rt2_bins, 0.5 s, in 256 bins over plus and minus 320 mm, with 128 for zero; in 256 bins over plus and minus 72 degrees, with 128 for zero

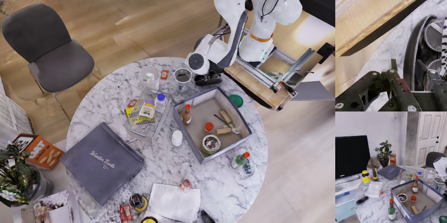R 253 -106 68, -56 -17 -81, 42 79 -45, 33. Camera 953 323 1073, -31 -34 -89, -73 68 0

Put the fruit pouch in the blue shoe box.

0 164 126 158 126 115 120 163
